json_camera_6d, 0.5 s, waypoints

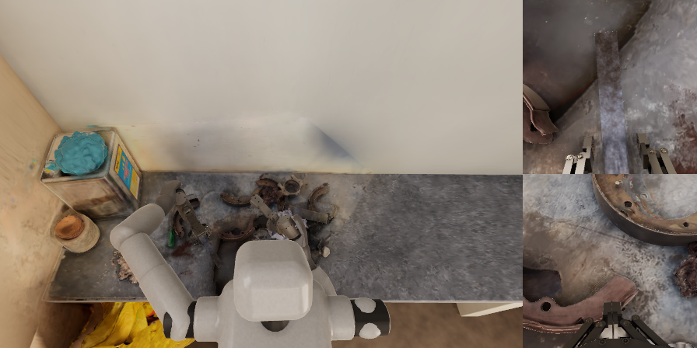R -28 208 1299, -51 3 86, 67 -61 42, 0. L -253 295 1272, 33 83 45, -80 50 -33, 45. Camera 1244, 1 -56 -83
{"right": {"position": [-0.028, 0.208, 1.299], "rotation": [-0.540, -0.790, -0.289, 0.672, -0.612, 0.417], "gripper": 0.000}, "left": {"position": [-0.253, 0.295, 1.272], "rotation": [0.493, 0.254, -0.832, -0.804, 0.497, -0.325], "gripper": 0.045}}

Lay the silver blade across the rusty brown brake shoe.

{"right": {"position": [-0.027, 0.210, 1.298], "rotation": [-0.541, -0.790, -0.287, 0.672, -0.612, 0.417], "gripper": 0.000}, "left": {"position": [-0.247, 0.297, 1.273], "rotation": [0.499, 0.227, -0.836, -0.799, 0.495, -0.342], "gripper": 0.044}}
